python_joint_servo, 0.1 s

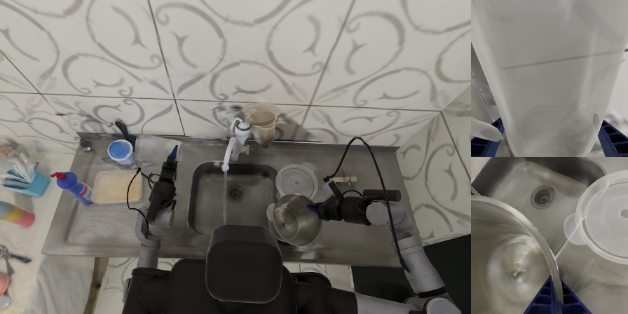R joints 30 -91 -41 -117 -128 62 -114, 323 -288 174, 34 61 -72, 60 -73 -33, 4. L joints -6 18 6 -121 17 31 6, 532 251 168, 100 -7 -5, 4 -15 99, 87. Camera 0 1 1128, 48 0 -88, 4 -100 2
right.servo_j([0.531, -1.584, -0.716, -2.035, -2.229, 1.087, -1.996])
right.gripper.move(0.004)
left.servo_j([-0.101, 0.306, 0.097, -2.116, 0.294, 0.533, 0.105])
left.gripper.move(0.087)

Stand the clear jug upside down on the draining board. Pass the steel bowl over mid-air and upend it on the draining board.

right.servo_j([0.526, -1.579, -0.696, -2.066, -2.239, 1.045, -1.990])
right.gripper.move(0.000)
left.servo_j([-0.089, 0.286, 0.132, -2.128, 0.363, 0.523, 0.043])
left.gripper.move(0.046)
